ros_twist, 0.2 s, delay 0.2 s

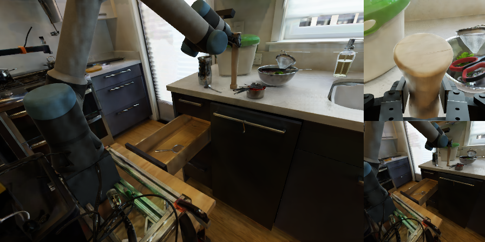R 782 -150 229, 82 -15 -54, -18 -98 0, 32. Camera -87 -568 352, 62 61 -50, 65 -75 -11

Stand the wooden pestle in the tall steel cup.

twist: {linear: {x: 0.000, y: 0.000, z: 0.194}, angular: {x: 0.00, y: 0.00, z: 0.00}}
gripper: {position: 0.000}
